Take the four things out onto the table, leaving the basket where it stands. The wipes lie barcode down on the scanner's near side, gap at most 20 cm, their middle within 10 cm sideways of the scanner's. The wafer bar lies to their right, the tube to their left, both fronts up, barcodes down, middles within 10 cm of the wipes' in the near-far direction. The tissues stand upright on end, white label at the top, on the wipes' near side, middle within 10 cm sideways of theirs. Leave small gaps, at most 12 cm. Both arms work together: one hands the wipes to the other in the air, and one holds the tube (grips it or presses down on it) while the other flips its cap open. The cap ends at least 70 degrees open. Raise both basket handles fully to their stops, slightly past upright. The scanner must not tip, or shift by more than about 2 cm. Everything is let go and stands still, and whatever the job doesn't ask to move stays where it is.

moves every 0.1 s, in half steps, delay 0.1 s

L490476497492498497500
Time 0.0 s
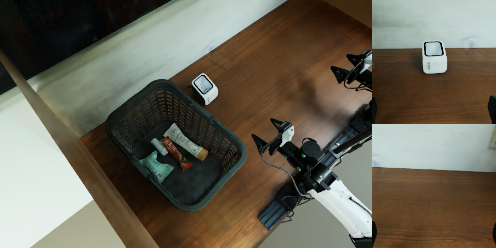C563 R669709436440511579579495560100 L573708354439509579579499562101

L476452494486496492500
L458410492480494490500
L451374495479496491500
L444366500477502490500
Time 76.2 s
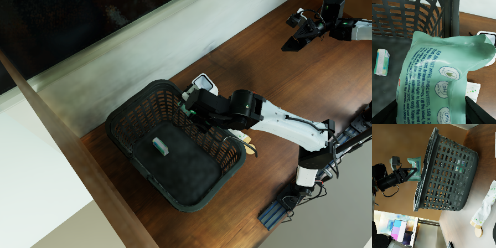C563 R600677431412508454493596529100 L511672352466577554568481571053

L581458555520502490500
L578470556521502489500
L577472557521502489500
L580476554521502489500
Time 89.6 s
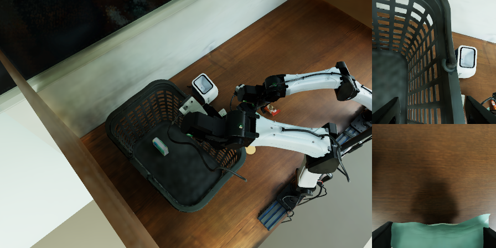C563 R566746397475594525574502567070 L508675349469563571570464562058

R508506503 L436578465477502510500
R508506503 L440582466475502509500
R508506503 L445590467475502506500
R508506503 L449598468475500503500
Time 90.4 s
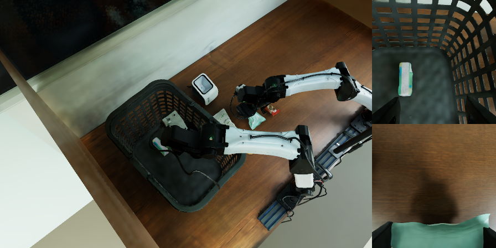C563 R566746397475593527574500567070 L490696343462571559576487564058

R504506501 L466620471474502498500
R503504500 L468616473474500498500
R501504498 L480596477479500494500
R501504498 L486588479482500494500
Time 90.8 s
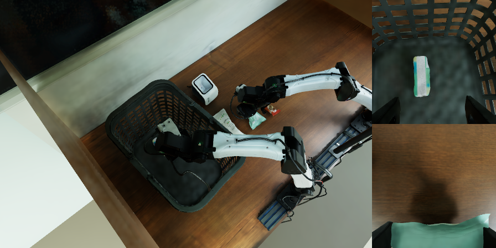C563 R567746397476593528575499567070 L484709340460575553577496564058

L486580482484500495500
L488578483484500495500
L495572486486500492500
L498568486487500490500
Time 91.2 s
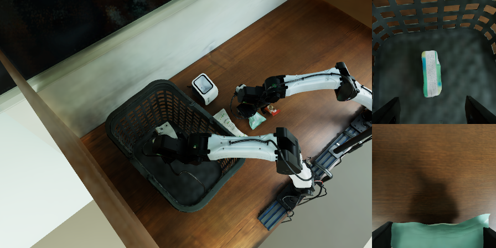C563 R567747398476593528575499567070 L481714339459577549577501564058

L499564489489500491500
L496562489491498493500
L497562490491498493500
L500562490489498491500
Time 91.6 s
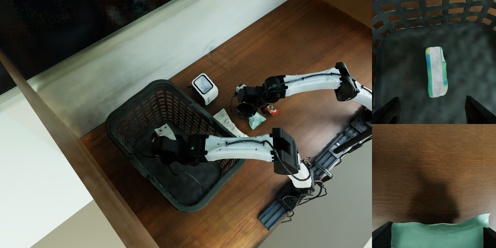C563 R567747398476593528575499567070 L480718338459578547577503563058

L500564490489500491500
L501562488490500490500
L503558490492500491500
L506552492493498489500
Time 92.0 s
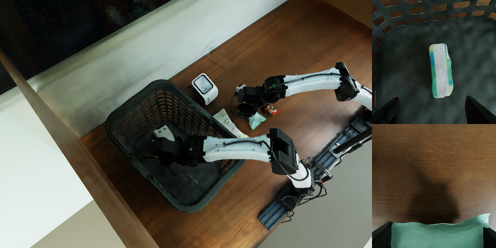C563 R567747398476593528575499567070 L479721337458579545577505563058

L506546492495498491500
L506544492495498491500
L506544492495498491500
L508544493495498491500
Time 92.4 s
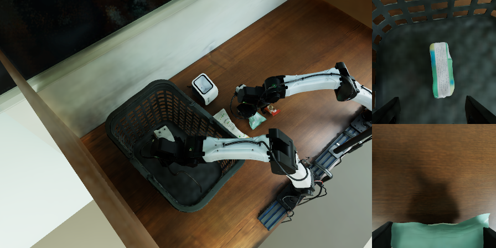C563 R567747398476593528575499567070 L479721337458579544577506563058

L506538495496500492500
L504526495496500495500
L501508498
hold
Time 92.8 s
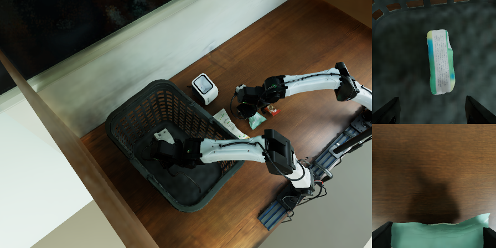C563 R567747398477593528575499567070 L480727336461582543577504563058

hold
hold
L507504508497492498500
L512508514493486492500
L510518520492484491500
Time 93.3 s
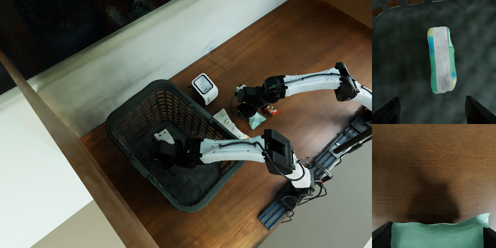C563 R567747398477593528575499567070 L480728336461583541577504564058

L502518524492484494500
L492530519496486495500
L486538515498488496500
L487540510501492496500
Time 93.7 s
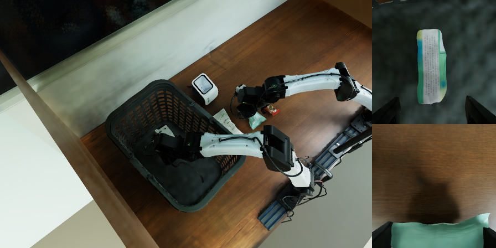C563 R567747397477593528575499567070 L481730340461585536574506567058

L487530510500494497500
L487518513
L486512515
L485508513
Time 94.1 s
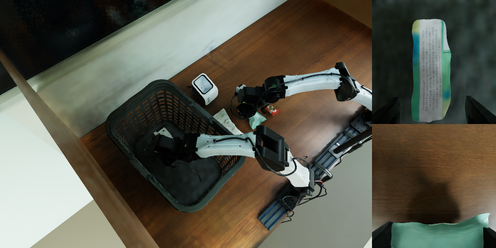C563 R567747397477593528575499567070 L480738341463586534573504568058

L483504512
L480504512
L479500514
L480492512504496505500
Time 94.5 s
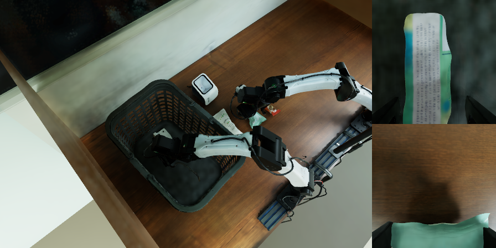C563 R567747397477593527575499567069 L479741342464587534573504568058

L481484511504496505500
L483480509504496505500
L483480509504498505500
L483480509504498505500
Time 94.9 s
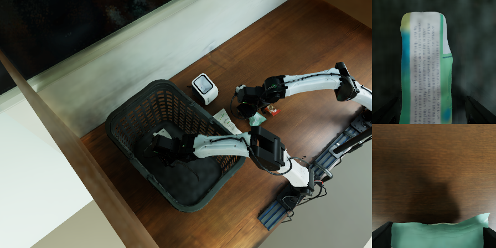C563 R567747397477593527575499567069 L479742342464587534573503569058

L483480509504498505500
L488486509
L495492506
L499498504
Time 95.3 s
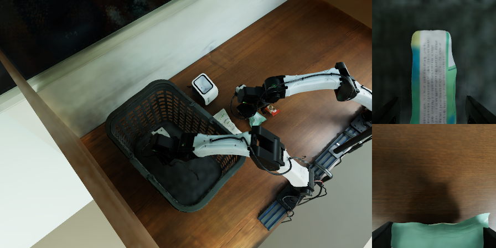C563 R567747397477593527575499567069 L477740343462586534572504569058

hold
hold
hold
L500500500500500500495
L500500500500500500495
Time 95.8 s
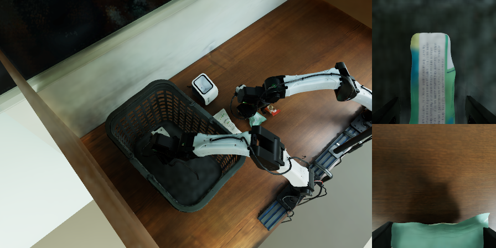C563 R567747397477593527575499567069 L477740343462586534572504570057

L500498500500500500492
L500498500500500500492
L500500500500500500492
L500500500500500500492
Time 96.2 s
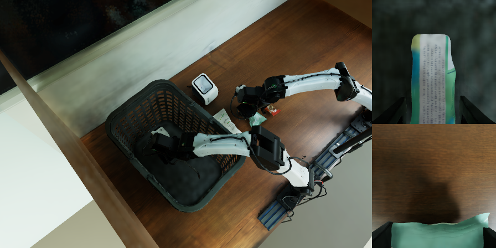C563 R567747397477593527575499567069 L477740343462586534572504570046

L500500500500500500492
L500500500500500500492
L500500500500500500492
L500500500500500500492
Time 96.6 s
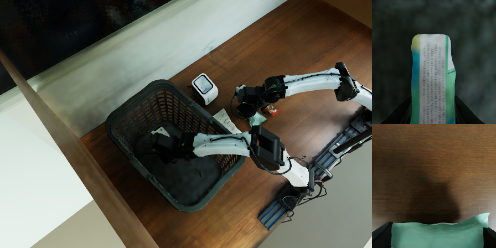C563 R567747397477593527575499567069 L477740343462586534572504570034

L500500500500500500492
L500500500500500500492
L500500500500500500492
L500500500500500500492
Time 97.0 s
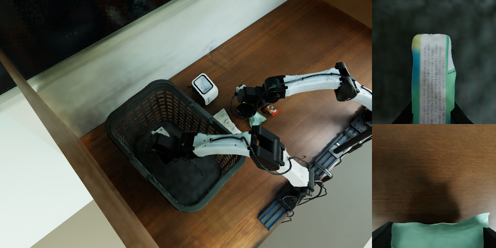C563 R567747397477593527575499567069 L477740343462586534572504570023

L500500500500500500492
L500500500500500500492
L500500500500500500492
L500500500500500500493
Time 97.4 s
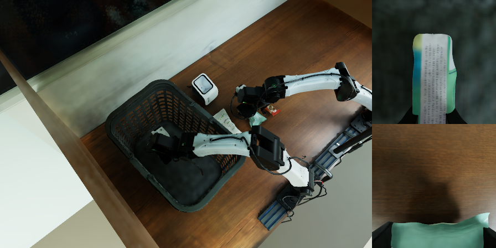C563 R567747397477593527575499567069 L477740343462586534572504570018

L500500500500500500495
L500500500500500500506
hold
hold
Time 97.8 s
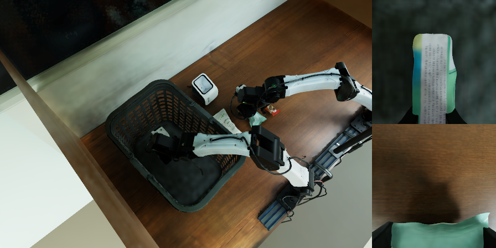C563 R567747397477593527575499567069 L477740343462586534572504570017

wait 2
R500500500500500500532 L508486493
R500500500500500500532 L514470488
R499500502499500502517 L526446480
L536420473500502503500
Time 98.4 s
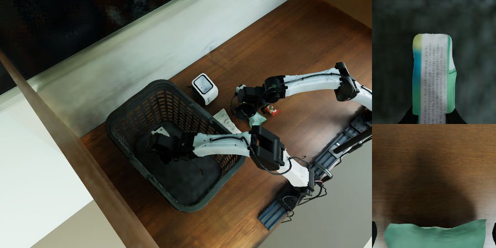C563 R567747397477593527575499567100 L477740343462586534572504570017

L536408473502502507500
L532392475505506516500
L536388477507508521500
L542390482507512521500
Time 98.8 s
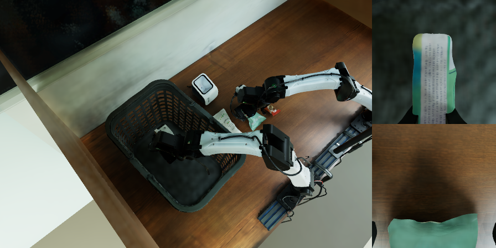C563 R567747397476593527575500567100 L482730341461585535572505569017

L534414489508512516500
R508488496 L535416494508512519500
R511474493 L541416496508514519500
R512458491 L547404498508514522500
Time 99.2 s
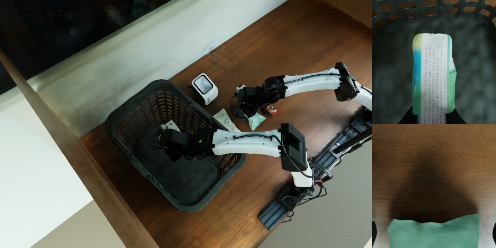C563 R567747397477593527575499567100 L486718340456581539574508566017

R510456490 L537412498507512521500
R501426486499500507500 L545394504510514526500
R496396482499500512500 L555382510512516530500
R472388491496498522500 L563380513512518530500
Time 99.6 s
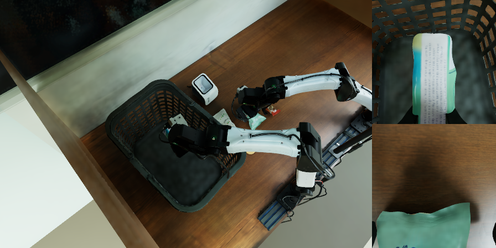C563 R571748396482595527575495566100 L490705341450574545576513563017

R446386501493498535500 L561382517511518531500
R440398512490496535500 L558396520511518529500
R454414510494496528500 L547434514508514519500
R452420526492496527495 L551442519507514518500
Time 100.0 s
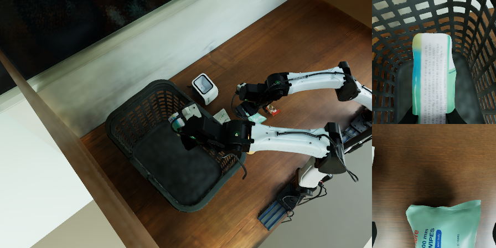C563 R566740395474594523574504567100 L496687343442563552577522560017

R449428536491496528495 L558440527508516519500
R445434538489496530500 L564432529508516522500
R450444548488494529495 L571424532509518525500
R451446550485492529495 L577428534509518527500
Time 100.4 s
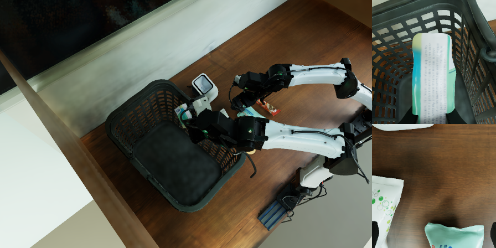C563 R560734399464591519573515567096 L501680346440557556578526557017

R463452537488492521500 L560452527508514519500
R473442545484492523495 L565468527507514518500
R475440549479492524495 L568476533507516518500
R494432556473492522492 L582486541507518518500
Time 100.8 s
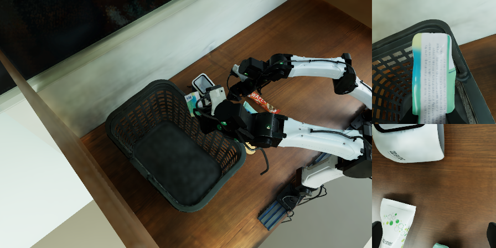C563 R553728407452587511569530566089 L510670352437545564578535552017

R507416563467494523493 L585486543508518519500
R505416542476494522500 L568494527506512512500
R518396526474494520492 L562506525504510508500
R531378516474494520495 L560514527505510509500
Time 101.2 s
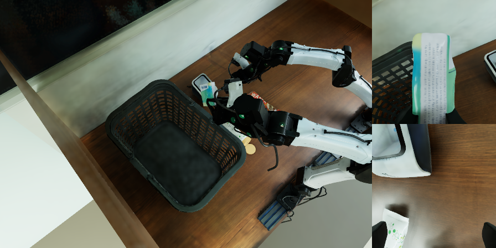C563 R555726418448585499569542559080 L520667360439537571579541546017

R531380506478494518500 L556516523504508508500
R541380509476496514492 L558518520504506508500
R555392507473498509495 L560520521504506511500
R543408503477500510500 L552520515503504510500
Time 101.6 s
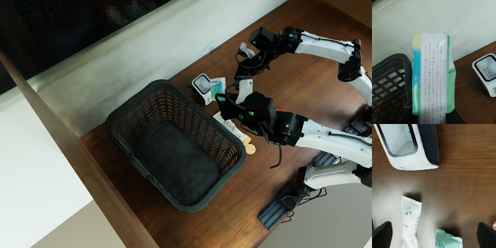C563 R559716419445583490567551554072 L527669365443532575580543542017

R545394497479502514493 L553524516503504510500
R558392484477502510495 L557528521504506511500
R548410484482500507495 L546526513502504507500
R549412482482502507493 L547530514502504507500
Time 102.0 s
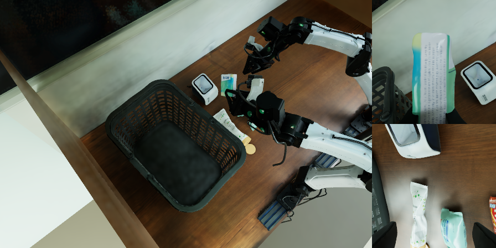C563 R567707419445581480568558546064 L537672372447525581579548537017

R555418482479502504495 L552530518504504511500
R567412476478504503495 L567540524504506511500
R568402474478506506500 L567544524504506511500
R570402471478506506500 L566546523504506511500
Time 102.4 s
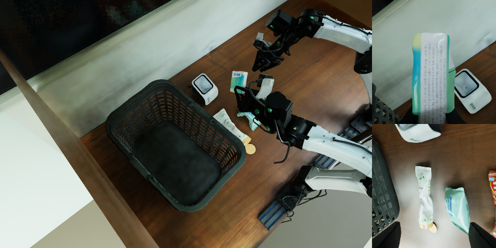C563 R575700417447580472570560539057 L547676378452519585579552533017

R570406468476506504500 L561548522503506510500
R570414468478506503500 L562548521501506511500
R570420468478506503500 L562546521503504512500
R566424470479504504500 L562546518502504514500
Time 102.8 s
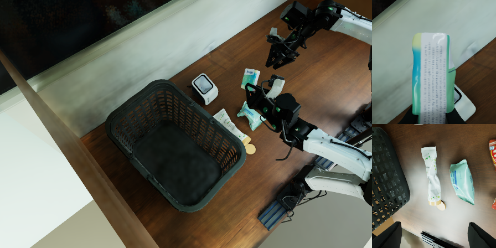C563 R585690412447578466572562530056 L558682385458513590578556528017

R563426471479504504500 L561548517500504513500
R543442480486504505500 L559550515500504513500
R525458487491502505500 L553552516500504513500
R516472492494500505500 L532550505495500509500
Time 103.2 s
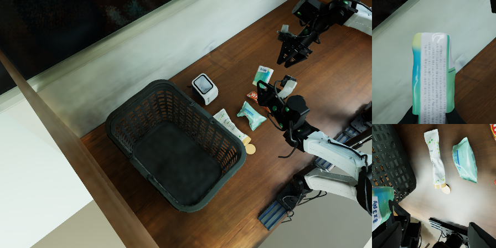C563 R592683409447575461573564523056 L569685391465506593576559525017

R515478494 L524546501494498508500
R515478497 L526536500495498509500
R515476497 L529536502495500509500
R512476497 L518536496495496506500
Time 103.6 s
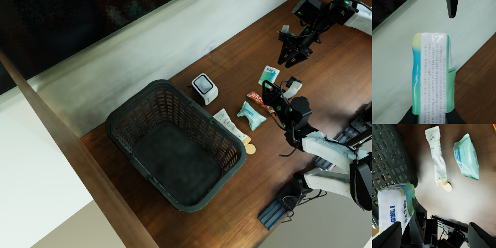C563 R593683408447574460573565522056 L576689394469503595575562523017

R510480497 L512532494495496506500
R505488496 L511528493495496506500
L511528493496496505500
R500504500 L511528493496496505500
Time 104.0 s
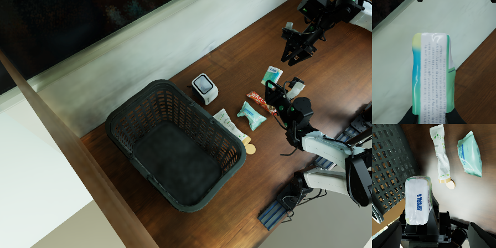C563 R594679408445573459572567521056 L581692396471502596574564521017

R499506502 L509528492496496505500
R499506502 L509528492495498506500
R499504502 L507526491496498505500
L504524488495496504500
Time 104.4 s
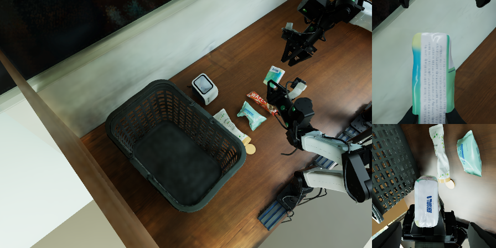C563 R595679408445573459572566521056 L583693397472501596573565520017

L500520487495496504500
L498518486495494504500
L497518485496494502500
L497516485496496502500
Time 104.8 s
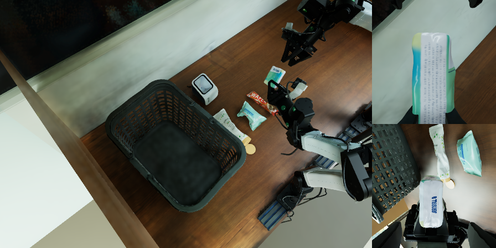C563 R595679408445573459572566521056 L584694397472502596573566520017

L497510488
L498500493
L496496495
L498496496
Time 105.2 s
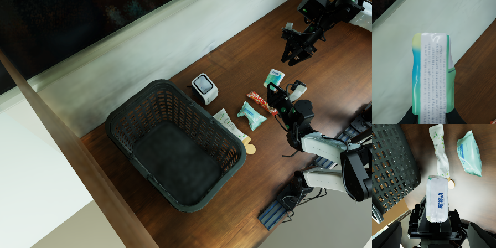C563 R595679408445573459572566521056 L584696396471504596572567519017

L500496497
hold
hold
hold
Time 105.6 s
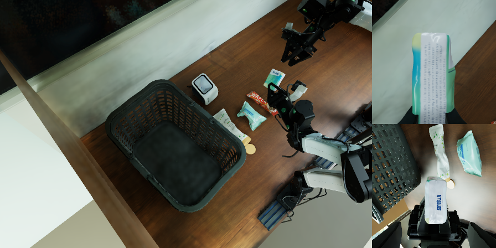C563 R595679408445573459572566521056 L584696396471503596572567520017

R487518490501502498500
R476536479
R483528479
R485522471
R481512472
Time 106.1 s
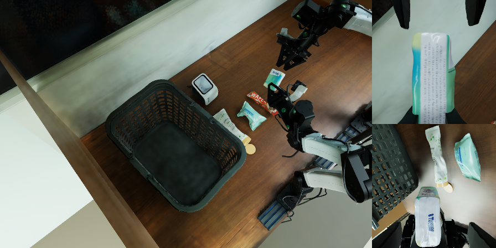C563 R592685407445573459573566520056 L584696396471503596572567520017

R482514474
R486510476
R488506480
R488506480
